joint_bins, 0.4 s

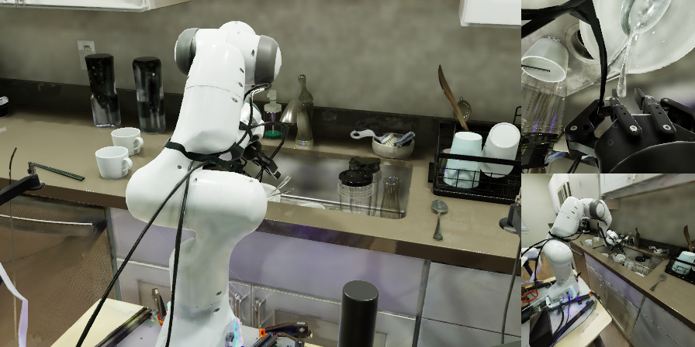R joints 4 36 9 -103 -72 140 108, 717 68 -64, 46 -46 -76, 64 77 -7, 35. Camera -741 -364 604, 87 28 -40, 31 -95 0

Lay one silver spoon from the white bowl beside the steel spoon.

127 142 125 141 128 131 126 101
